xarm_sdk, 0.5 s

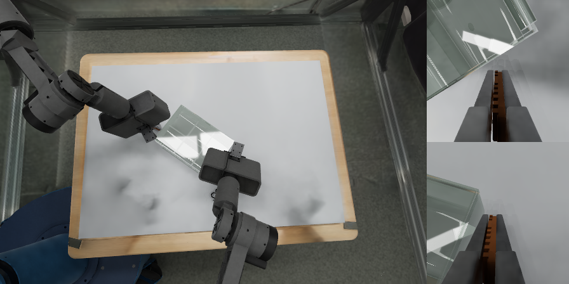R 532 45 36, 43 45 -78, 72 -69 0, 0. L 372 197 37, 29 -11 -95, -95 9 -30, 0. Camera 389 -33 727, 15 18 -97, 89 -45 5
right.set_servo_cartesian([532.4, 44.7, 35.6, -179.7, -38.9, 45.9])
right.set_gripper_position(0)
left.set_servo_cartesian([371.7, 197.1, 36.8, -162.7, -4.4, -96.6])
left.set_gripper_position(0)

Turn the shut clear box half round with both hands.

right.set_servo_cartesian([535.0, 35.5, 42.5, -179.8, -38.9, 46.0])
left.set_servo_cartesian([361.7, 200.0, 39.4, -163.3, -3.5, -100.9])
